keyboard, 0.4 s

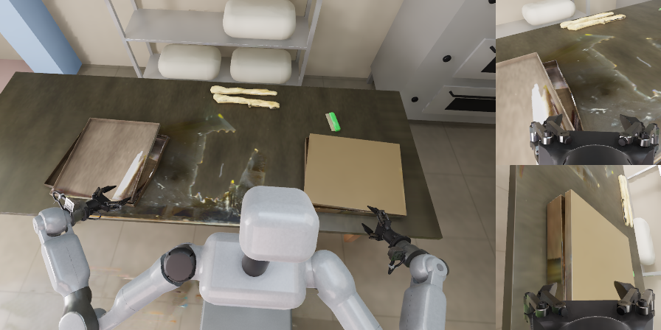R 506 1079 368, -27 57 78, 8 -79 61, 88. L -521 1066 463, 44 59 68, 83 3 -56, 89. Camera 1231, 1 87 49, 100 -1 0

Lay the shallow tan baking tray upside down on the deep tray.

esc
